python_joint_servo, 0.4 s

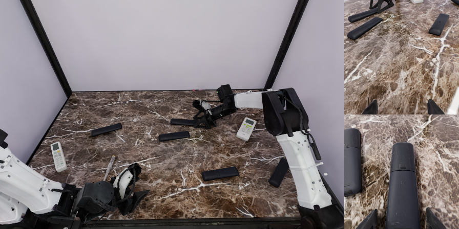R joints 21 145 109 -28 -51 -57, 481 -107 14, 2 82 -57, 100 -5 -3, 55. L joints -83 86 12 42 -32 -17, 128 99 57, 61 -65 -45, -73 -68 -1, 58. Camera -174 -20 663, 73 3 -68, 4 -100 -1
right.servo_j([0.372, 2.539, 1.897, -0.488, -0.886, -0.996])
right.gripper.move(0.055)
left.servo_j([-1.440, 1.509, 0.218, 0.736, -0.563, -0.296])
left.gripper.move(0.058)

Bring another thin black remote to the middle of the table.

right.servo_j([0.329, 2.377, 1.799, -0.622, -0.862, -0.988])
right.gripper.move(0.058)
